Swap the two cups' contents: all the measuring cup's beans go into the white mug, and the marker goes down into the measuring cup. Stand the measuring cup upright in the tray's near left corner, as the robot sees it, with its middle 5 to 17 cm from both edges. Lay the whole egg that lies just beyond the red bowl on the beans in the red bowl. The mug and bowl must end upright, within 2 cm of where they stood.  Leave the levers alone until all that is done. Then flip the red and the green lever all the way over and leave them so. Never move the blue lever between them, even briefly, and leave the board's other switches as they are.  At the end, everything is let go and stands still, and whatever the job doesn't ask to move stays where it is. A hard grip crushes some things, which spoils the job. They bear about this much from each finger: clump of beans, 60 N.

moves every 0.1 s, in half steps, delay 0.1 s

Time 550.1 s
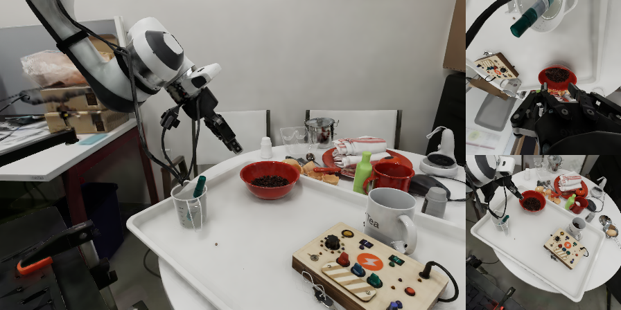C523 R501566409552585500468519593055e409433353

R560512574490446511505
R559510572490446511500
R558510570492448510505
R558510570491448509500
R560510569491450509500
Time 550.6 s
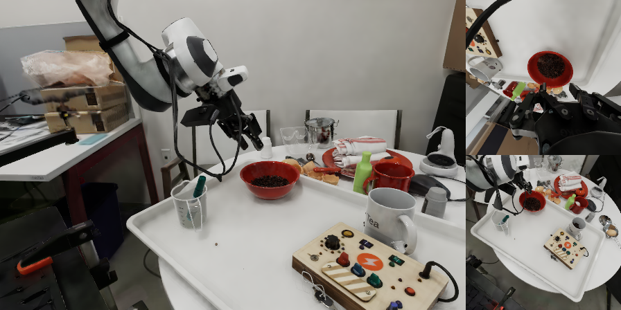C523 R512570420544589510438523575060e430435353

R562514568490450507500
R566520567488450508505
R568526566488448508505
R568532568488446508506
R571536569488446508500
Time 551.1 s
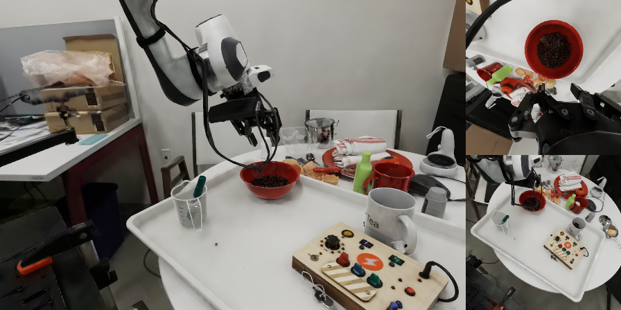C523 R521571430534592518416522550066e449440349

R574542570487446506500
R570544567487450506500
R556538556491462504500
R549536550493468503505
R544534544495472502505
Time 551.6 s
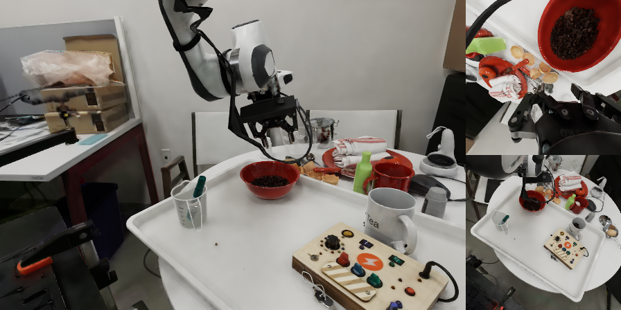C523 R531577439524595520404520520068e464452345

R540530539495474502500
R537526533495478502500
R532522527496484502500
R530518522496486502500
R526518519497488503500
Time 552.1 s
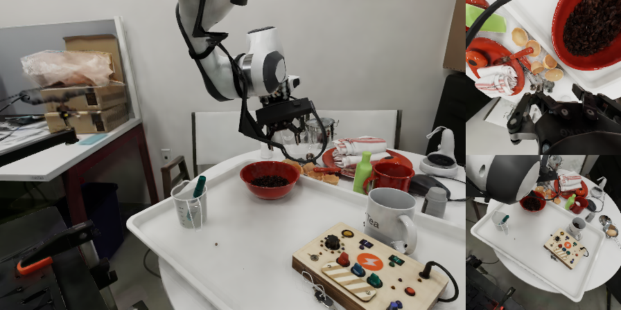C523 R536581444519596521402519505073e469463345

R525516517497488503500
R525516517497488503500
R525516517497488503500
R520514515499492503500
R516510510
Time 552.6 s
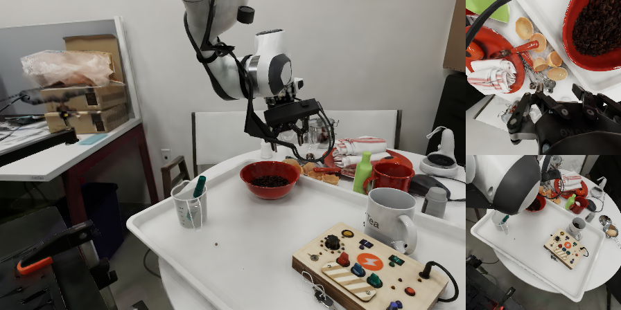C523 R538583447516597520402518496073e470469345

R511508506
R510506502
R508504503
R507502501
R507502501
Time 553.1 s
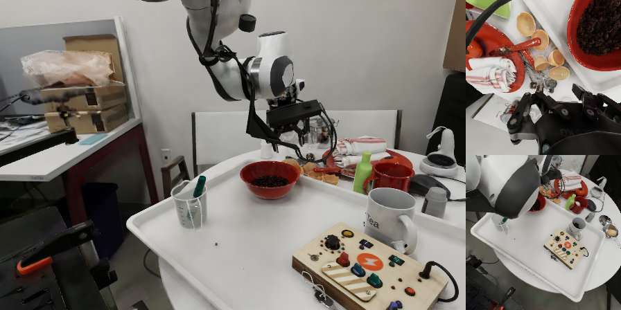C523 R539584448516597521402517495073e470472345

R504502500
hold
hold
hold
hold
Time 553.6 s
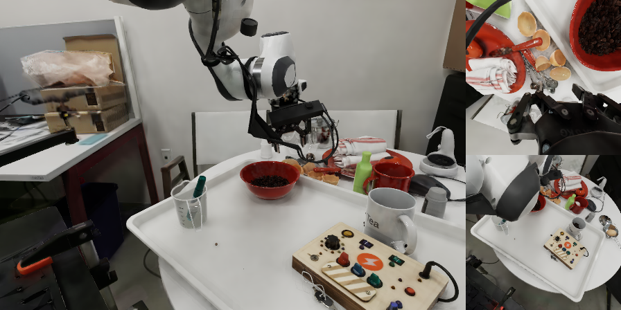C523 R540584448515597521402517495073e471474345

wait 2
R500516496498502501500
R498534492496506502500
R499552494496506502500
R501564497498506501500
R503560501500506500500
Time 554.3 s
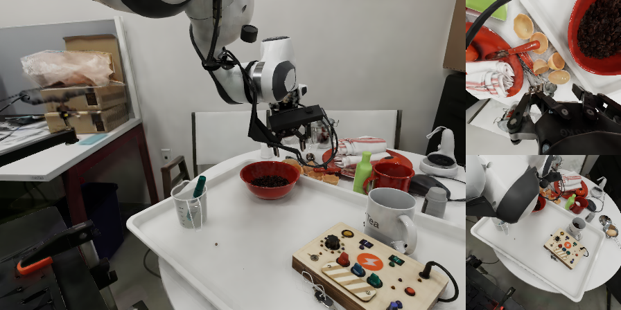C523 R540588446514597519401515496073e471477345

R502550505
R504538509
R505530511
R504524509
R503522507
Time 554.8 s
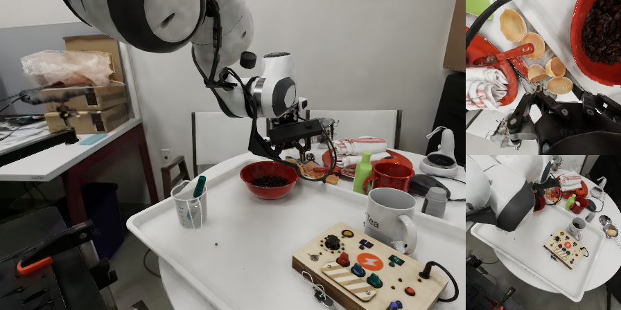C523 R540597446514597519401514497073e470485345

R502514505
R501508506
R500504504
R500502504
R500502504499500498460
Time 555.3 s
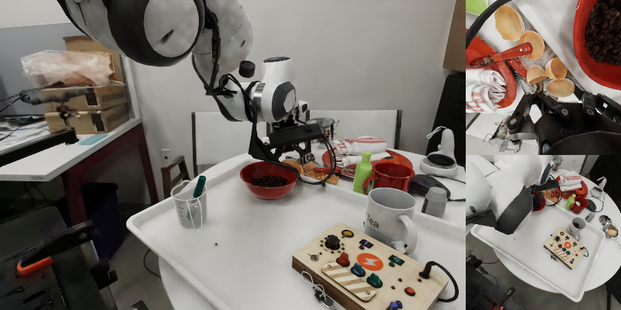C523 R540599446514597519401515498073e469489345

R499502503499500498460
R501502502499500498460
R500502500499500498460
R502502499499500498460
R502502499500500500460
